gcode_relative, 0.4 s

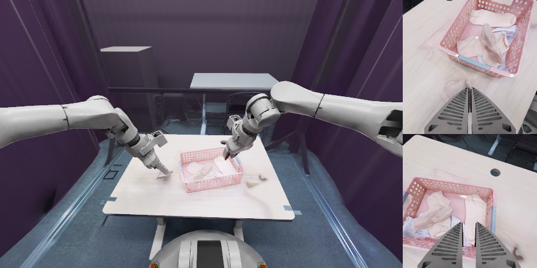R 458 -97 133, 40 16 -90, 38 -93 0, 27. L 413 193 79, 22 -34 -91, -82 -57 1, 3. Base. Camera -120 25 641, 84 1 -55, 1 -100 0

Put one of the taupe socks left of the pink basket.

T1 G91 G1 X-0.2 Y-0.2 Z-2.8 A-0.1 B0.0 C-0.1 S28.4
T2 G91 G1 X0.0 Y0.2 Z-3.7 A-0.1 B-0.2 C-0.2 S38.3
